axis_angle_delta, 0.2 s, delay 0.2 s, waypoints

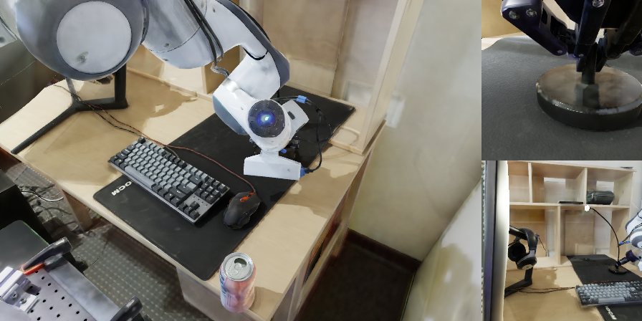R 740 -116 49, 65 28 -71, 41 -91 1, 15. Camera 88 -468 616, 61 45 -65, 59 -81 -1

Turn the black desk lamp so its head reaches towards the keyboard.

position: -0.1 -0.1 0.7; rotation: 0.05 -0.02 1.00 16.9; gripper: 0.0
